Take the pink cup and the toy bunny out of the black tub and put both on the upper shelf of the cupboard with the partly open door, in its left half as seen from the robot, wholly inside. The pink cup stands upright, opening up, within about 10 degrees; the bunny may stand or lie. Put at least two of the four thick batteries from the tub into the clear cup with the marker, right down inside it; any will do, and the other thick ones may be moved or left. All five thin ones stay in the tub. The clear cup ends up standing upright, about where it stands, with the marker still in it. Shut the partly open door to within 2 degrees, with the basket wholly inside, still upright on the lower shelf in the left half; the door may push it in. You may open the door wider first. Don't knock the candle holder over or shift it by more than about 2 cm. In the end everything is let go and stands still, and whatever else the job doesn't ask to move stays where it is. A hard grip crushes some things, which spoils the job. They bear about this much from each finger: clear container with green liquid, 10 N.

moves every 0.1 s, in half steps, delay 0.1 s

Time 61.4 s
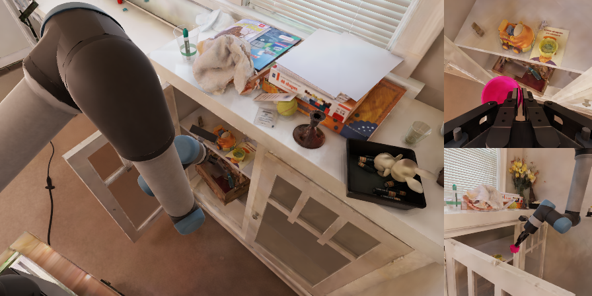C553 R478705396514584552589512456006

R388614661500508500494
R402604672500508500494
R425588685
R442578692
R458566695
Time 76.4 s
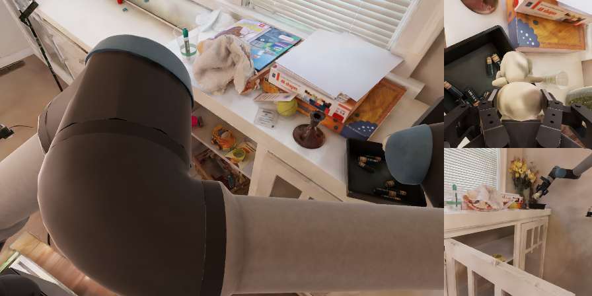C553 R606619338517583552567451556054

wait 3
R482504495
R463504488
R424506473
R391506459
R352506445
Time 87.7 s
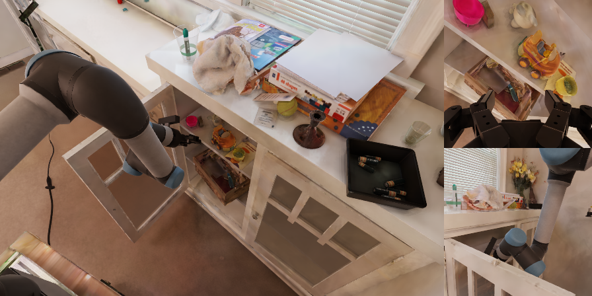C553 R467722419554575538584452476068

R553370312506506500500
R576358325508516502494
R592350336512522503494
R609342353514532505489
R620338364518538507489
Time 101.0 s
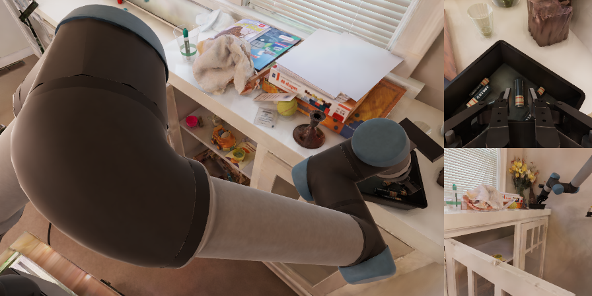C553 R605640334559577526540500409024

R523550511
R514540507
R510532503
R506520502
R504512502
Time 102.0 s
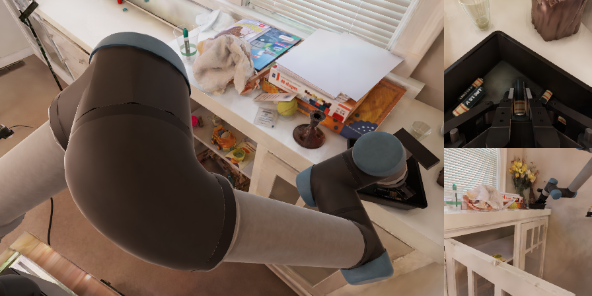C553 R607647335558577527542500409013

R500498498500500500487
R500500498500502500487
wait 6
R500478500
R500458500
R498428500
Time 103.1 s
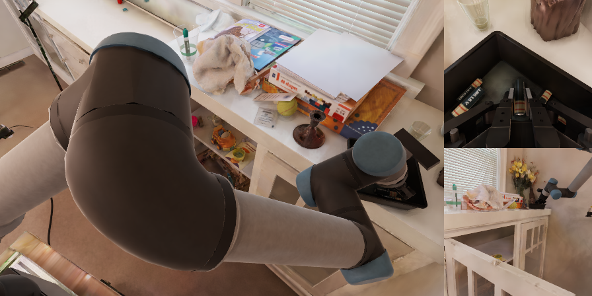C553 R607647335559577526541500409013

R496402502
R492386504
R486378507
R487392509
R487410511
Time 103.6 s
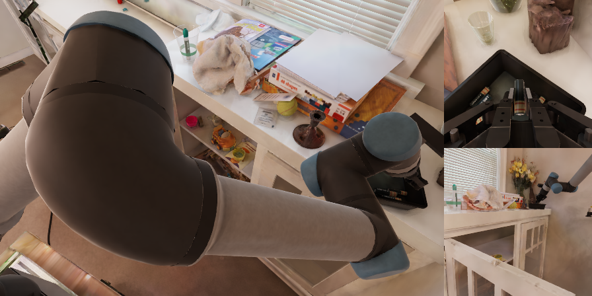C553 R607633335558577526541500409013

R491436509
R492458508
R494474506
R496482506
R498488504
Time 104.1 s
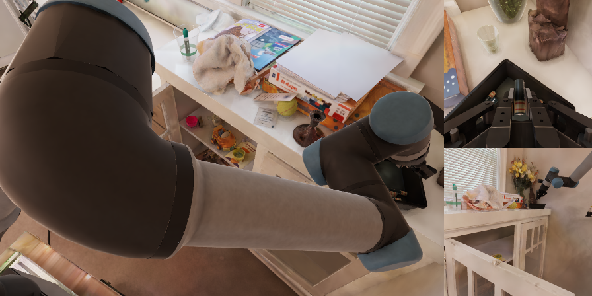C553 R605626336558577526541500409013

R498490504
R498492504
R498494504
R500496502
hold
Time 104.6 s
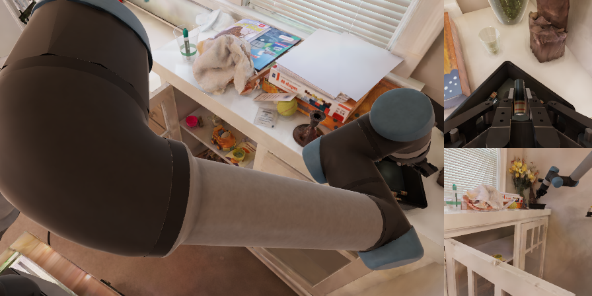C553 R605625336559577526541500409013

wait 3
R489494513498502502490
R475488524496506504490
R447472551493512510490
R422460573491518517490
R394446601487526521490
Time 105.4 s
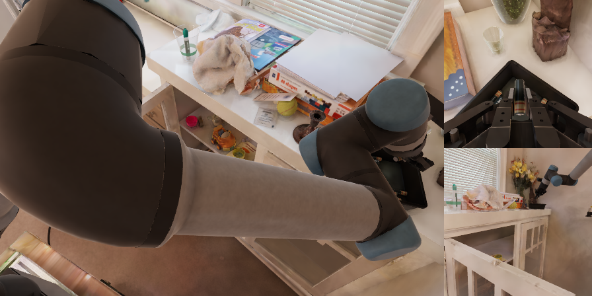C553 R602623339558578524539500408013

R373436620485530525490
R358430633484534529490
R346428642484536531490
R341428648486538533490
R337432650488540533490
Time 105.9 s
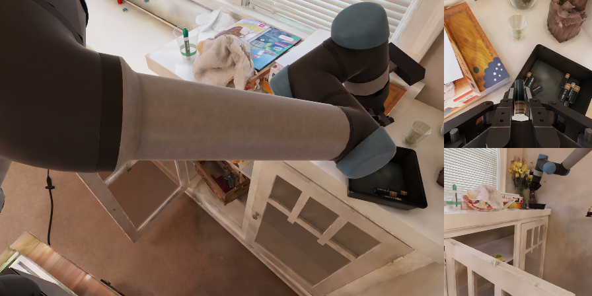C553 R584614357549587510525497403013

R335438654490540535490
R333446656494542534490
R333454658498542536490
R331462659502542538490
R329476661506542540490
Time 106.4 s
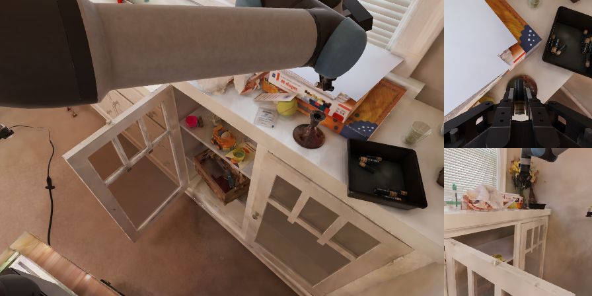C553 R559605381533595498505496400013

R329486661509544542490
R330494663511544541490
R330498665513544541490
R330500665513544541490
R328500665513544543490
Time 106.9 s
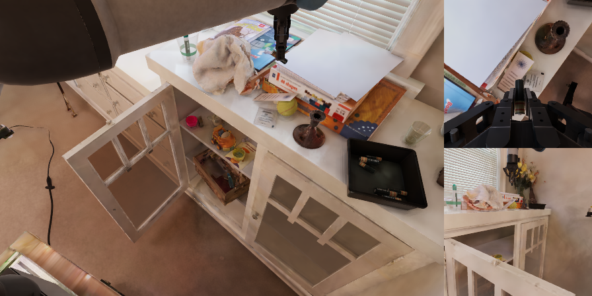C553 R534602405512599499483501401013

R328502665513544543490
R328502665513544543490
R330508665512542539490
R332512665512542537490
R335520660512538533490
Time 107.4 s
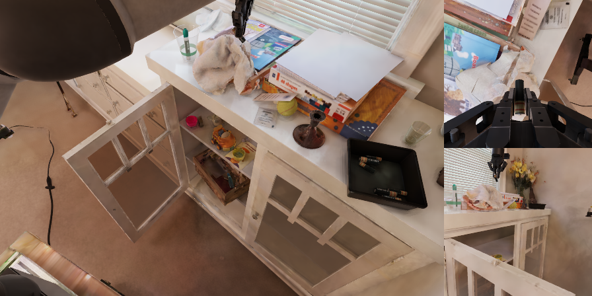C553 R506601433489599507459502409013

R339526658512536529490
R347534652510532525490
R353538645509528521490
R370538628507524518490
R387536613507520514490
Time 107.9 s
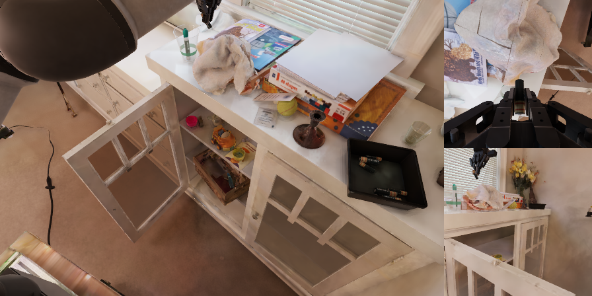C553 R484603454478596515445501416013

R413532585505516510490
R436526566504512508490
R461520542502508506490
R477516525
R489514515
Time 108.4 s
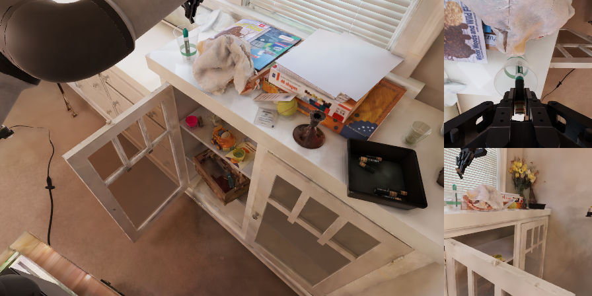C553 R471606466474595520439500421013

R494512508
R498512504
R500510504
R500510502
R500508502
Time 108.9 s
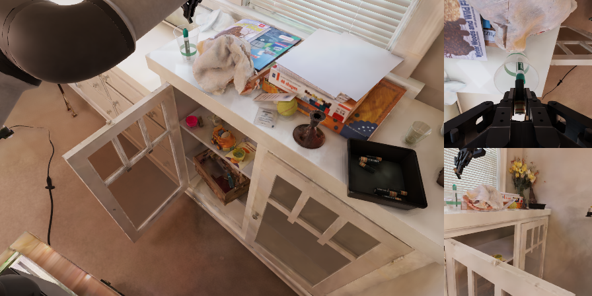C553 R470607467474594520438500421013

R500504500
hold
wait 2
R502518496
R502536494
R502552496
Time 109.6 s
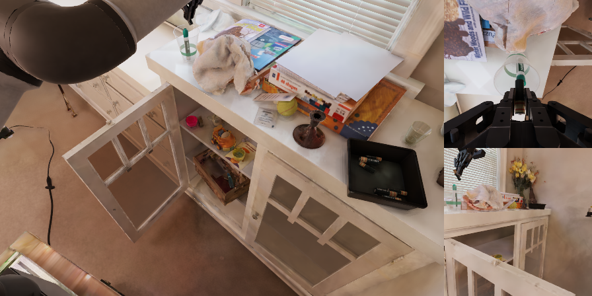C553 R470610467474594520438499421013

R500560496
R498562502
R496560504
R495556510
R491554517
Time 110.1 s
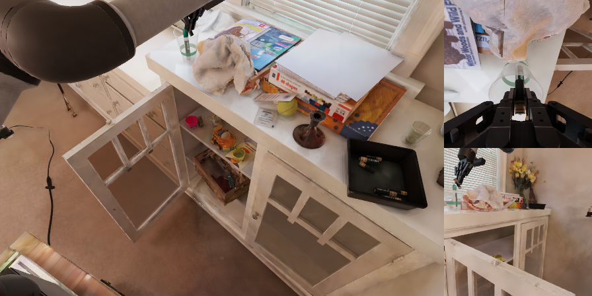C553 R470620468474594520438499421013

R489552519
R487554521
R489550517
R491544513
R494532506
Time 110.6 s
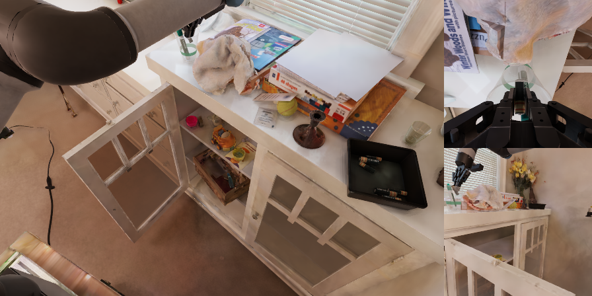C553 R469627470474594520438500421013

R496522502
R498514500500500500514
R500508500500500500505
R500506500500500500505
R500504500500500500505
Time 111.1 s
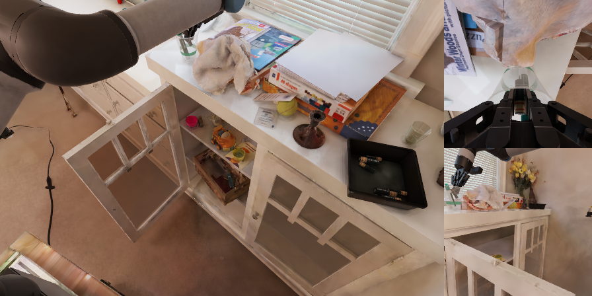C553 R468630471474594520438500421020

hold
hold
hold
hold
hold
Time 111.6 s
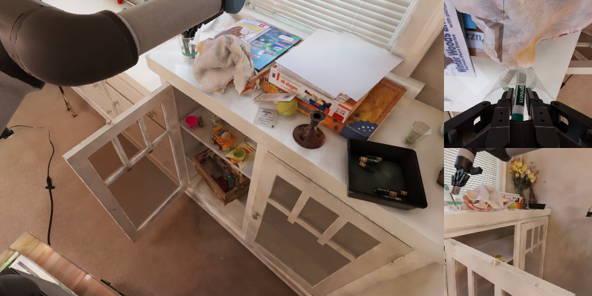C553 R468630471474594520438500421018

hold
R500478500
R500458500
R502424496
R502396492
R516368469500498496500
R531348444498496494500
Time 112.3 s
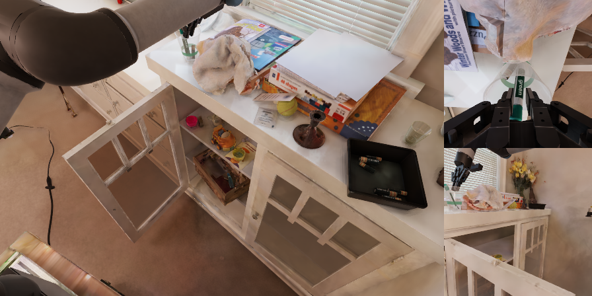C553 R468623470474594519438499421018

R572368405493490484500
R613394373489486477500
R647424347484480469500
R666448332480478465500
R677464321478476461500
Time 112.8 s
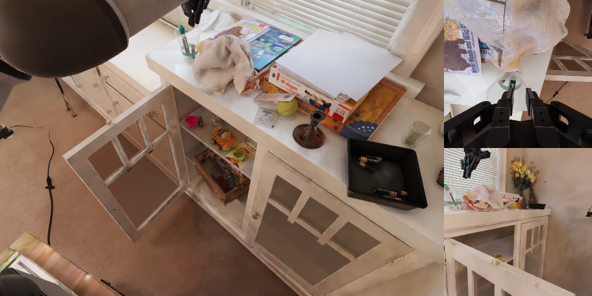C553 R480608455482598512445500417018

R681474317478474461500
R683480313479474459500
R683484313481474459500
R681488311483476457500
R681492309483476457500
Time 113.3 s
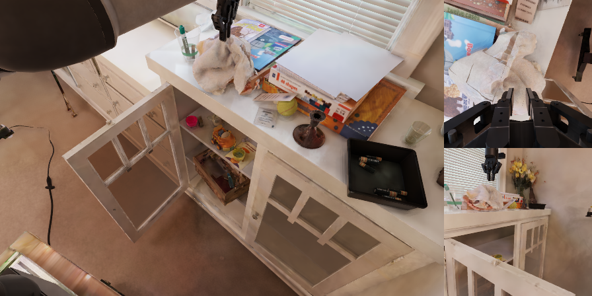C553 R503607432499600501456500410018

R679496309485476455500
R677498307485478455500
R677500307487478455500
R675500307487478455500
R674502305487478455500
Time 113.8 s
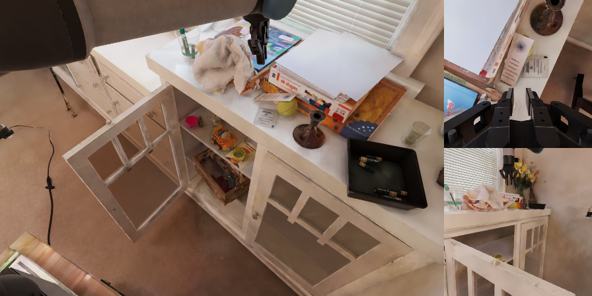C553 R528608405522597495469502405018

R673502305487478455500
R673508305483480457500
R671514305481482459500
R667528310478488465500
R661538312476494469500
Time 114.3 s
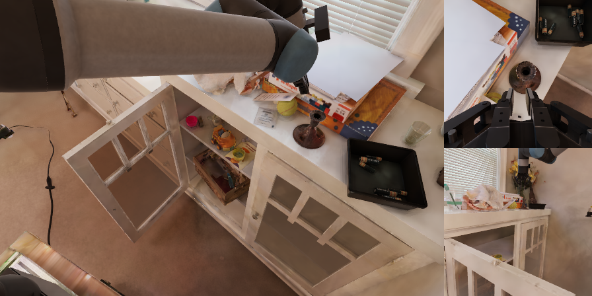C553 R553611379544590492481500402018

R655556318470500476500
R650572323469506480500
R640582329465512484500
R634588336465516488500
R619582354467516490500
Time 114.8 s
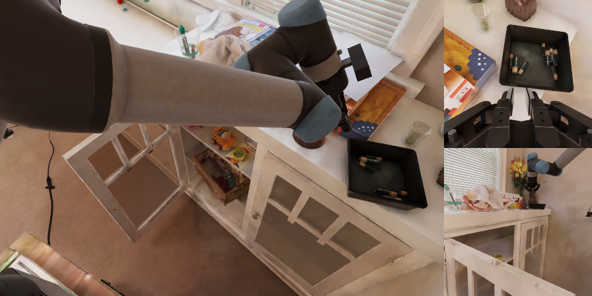C553 R575620354555581480481488402018

R606574371471516492500
R582556397478512493500
R563542418484510495500
R545524441490508497500
R530512458494506498500
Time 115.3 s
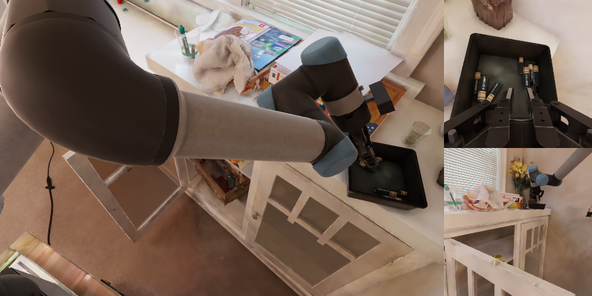C553 R589632338556575465474475407018

R520504471
R515498477
R511496479
R511496481
R509496483
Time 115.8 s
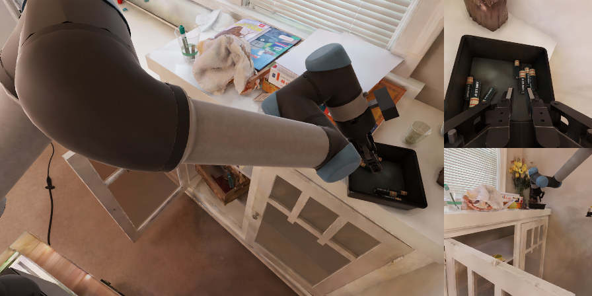C553 R590633336556574463473474407018

R505498488
R504498492
hold
hold
hold
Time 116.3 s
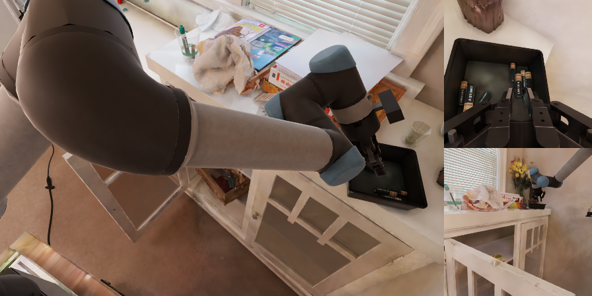C553 R592632333555574462472474408018

R498500504
R498500504
R498500504
R498500504
R498500504
R498500504
R498500504
R498500504
R498500504
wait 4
R508510496
R519522487500498500500
R531538476500496500500
R542550465
R544556461500496500500
R540558462
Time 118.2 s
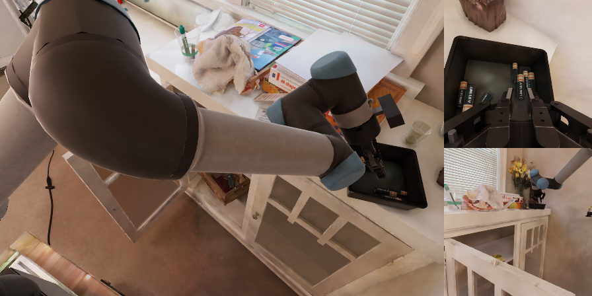C553 R594636333556574464474474407018

R532554466
R524548470
R519534475
R515522479
R511514481
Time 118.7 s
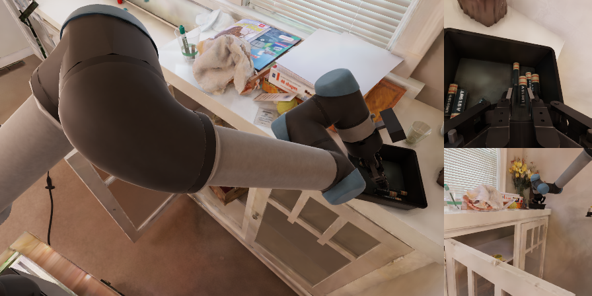C553 R597643331557574465475474407018

R509508481
R509506481
R509504481
R507502484
R505502488
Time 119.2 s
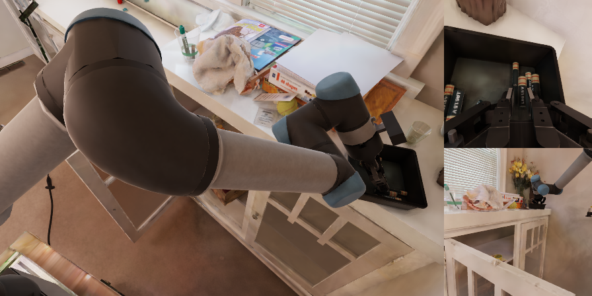C553 R598644329557574464475474407018

R504500492
hold
hold
hold
R498500504
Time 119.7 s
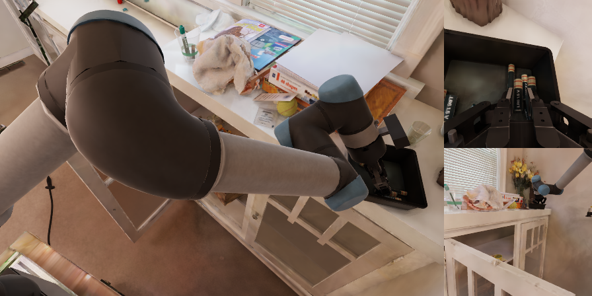C553 R599645328556574464475474407018

R498500504
R498500504
R498500504
R498500504
R498500504
R498500504
R498500504
R498500504
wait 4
R498502504
R498504504
R498504502
R498506502
R498506500
R498508500
R498510500
R498510500
R500510498
R500508498
R500508498
R500508498
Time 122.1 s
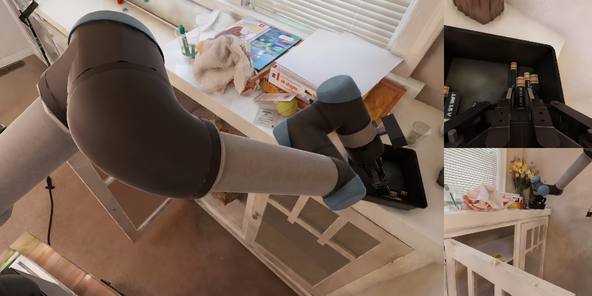C553 R598645329557574464475474407018

R500508498
R500508498
R500506498
R500506498
hold
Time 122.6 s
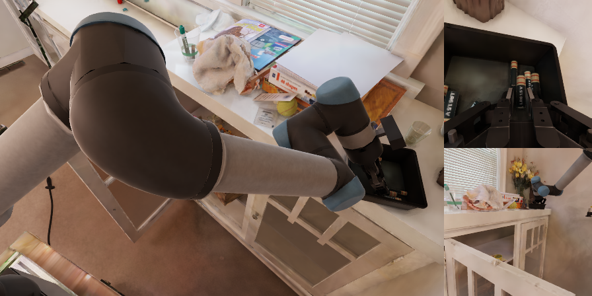C553 R598646329557574464475474407018

R500500500
hold
R500498500
hold
R498498500500500500482
R498498500500500500482
R500498500500500500482
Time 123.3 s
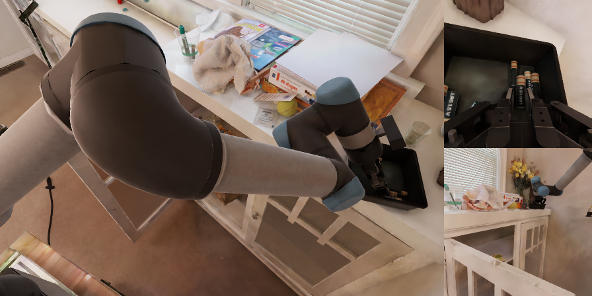C553 R598647328557574464474474407018

hold
R500498500500500500487
R500498500500500500487
R500498500500500500487
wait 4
R500484500
R500470500
R498446502
R498426502
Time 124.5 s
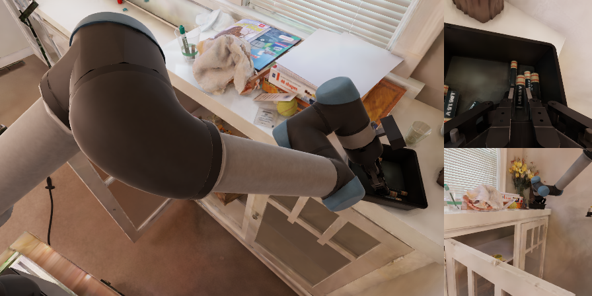C553 R598646328557574464475474407013

R496408504
R494396506
R490394507
R489396509
R491410509
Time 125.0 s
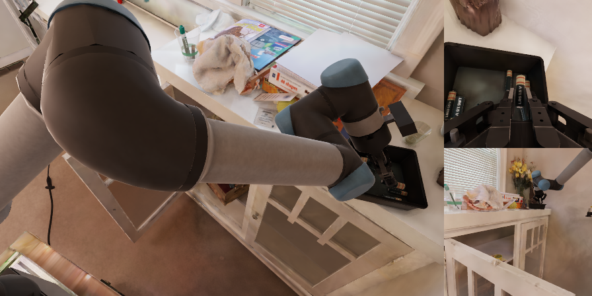C553 R597635329556574464475474407013

R490426507
R494448506
R496464504
R498476502
R500482502
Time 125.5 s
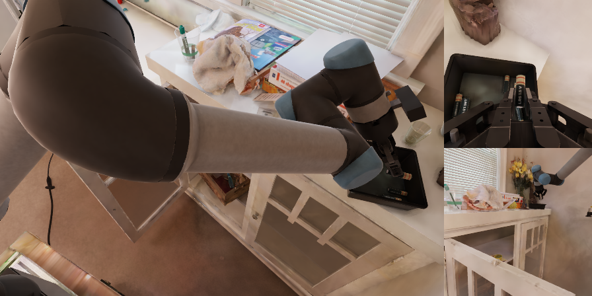C553 R596626329556574464475474407013

R500484502
R500486502
R500488502
R500490502
R500494500
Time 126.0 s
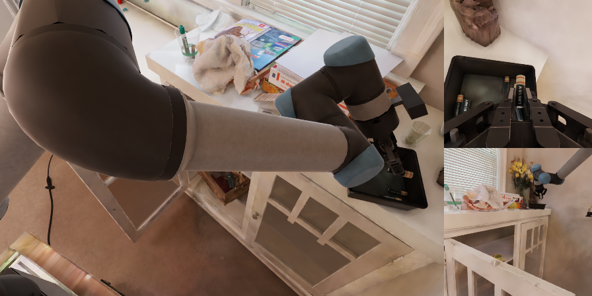C553 R596624330557574464474474407013

hold
hold
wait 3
R489496513502500504490
R478490527504500506490
R451476555509500509490
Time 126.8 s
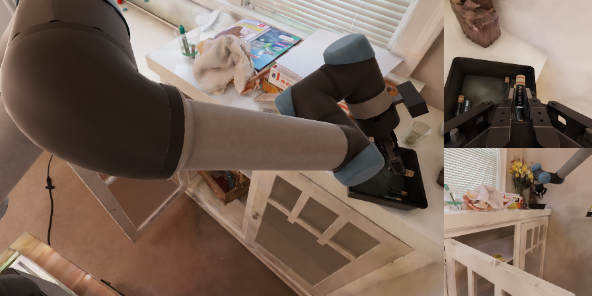C553 R596624330557574464474474407013

R431464578513502515490
R402450608517502519490
R382438629521502523490
R367432646524504527490
R357428655526504528490
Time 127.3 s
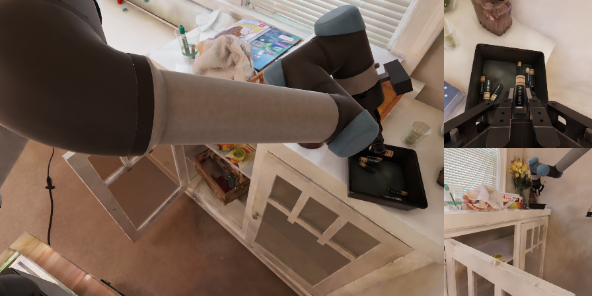C553 R585618343550581469476479405013

R352430661528506530490
R348434666528508530490
R346442668526510532490
R344448670526514532490
R344456672526516534490
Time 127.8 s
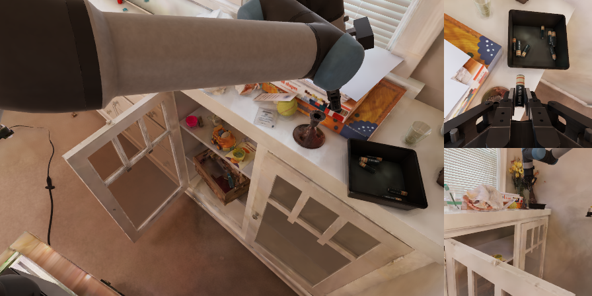C553 R563609367536591480475489404013

R342464672524518535490
R342472672524522535490
R340480672522522537490
R340490674522524537490
R340494674522524539490
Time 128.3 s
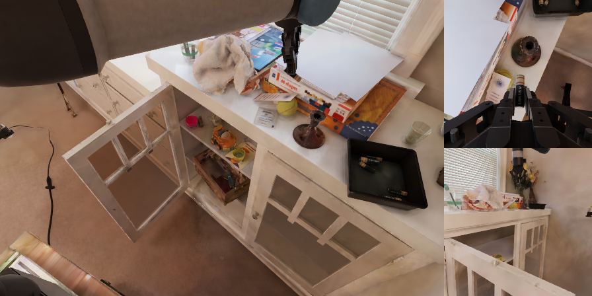C553 R537603395516598491466497406013

R340496674522526539490
R338498674522526539490
R338500674522526539490
R340500674520526539490
R340504672520524537490
